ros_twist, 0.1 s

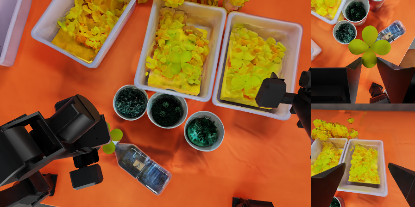R 347 -305 287, 76 1 -65, 1 -100 -1, 85. L 154 131 237, 10 -26 -96, -92 -40 1, 27. Camera 156 -6 842, 17 1 -99, 12 -99 1

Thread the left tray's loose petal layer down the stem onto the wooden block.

right_twist: {linear: {x: 0.000, y: 0.000, z: 0.000}, angular: {x: 0.00, y: 0.00, z: 0.00}}
right_gripper: {position: 0.085}
left_twist: {linear: {x: -0.001, y: 0.003, z: 0.003}, angular: {x: 0.02, y: 0.01, z: 0.02}}
left_gripper: {position: 0.025}
